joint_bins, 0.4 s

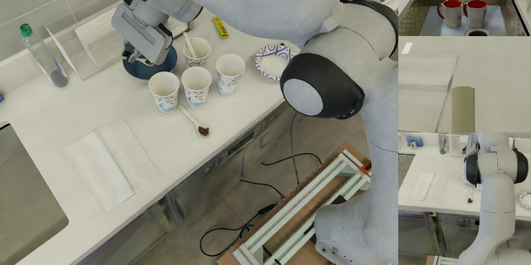R joints 7 39 -2 -78 53 109 -64, 715 192 167, -4 74 -68, 100 3 -2, 10. Camera 173 396 780, 34 -29 -89, -64 -77 1

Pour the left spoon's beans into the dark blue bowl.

101 132 143 120 172 109 105 21
